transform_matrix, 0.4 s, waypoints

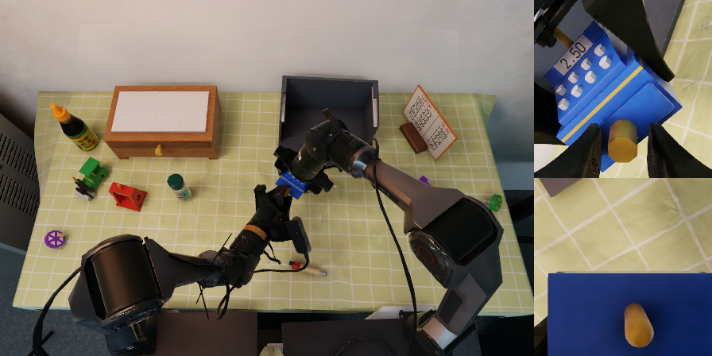R 321 -33 101, 6 20 -98, -53 -82 -20, 64. L 280 -7 110, 82 -42 -40, -54 -32 -78, 23. Camera -13 19 861, 40 2 -91, 2 -100 -1
right matrix: 0.844 -0.533 0.055 0.321 -0.532 -0.822 0.200 -0.033 -0.061 -0.199 -0.978 0.101; gripper: 0.064
left matrix: -0.198 -0.541 0.817 0.280 -0.850 -0.321 -0.419 -0.007 0.489 -0.777 -0.396 0.110; gripper: 0.023

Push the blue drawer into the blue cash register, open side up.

right matrix: 0.847 -0.528 0.065 0.323 -0.529 -0.825 0.197 -0.031 -0.050 -0.201 -0.978 0.103; gripper: 0.024
left matrix: -0.199 -0.533 0.823 0.277 -0.849 -0.325 -0.416 -0.003 0.489 -0.781 -0.388 0.113
